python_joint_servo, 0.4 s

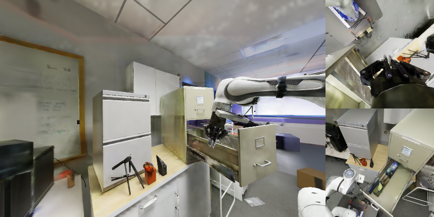R joints 6 -49 -10 -133 3 96 36, 333 -1 346, 21 19 -96, 56 78 28, 8. Camera 49 521 540, 81 -59 2, -59 -81 -3
arm.servo_j([0.110, -0.849, -0.167, -2.325, 0.054, 1.671, 0.623])
arm.gripper.move(0.008)

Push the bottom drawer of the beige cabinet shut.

arm.servo_j([-0.095, -1.316, -0.218, -2.429, 0.068, 1.505, 0.820])
arm.gripper.move(0.000)
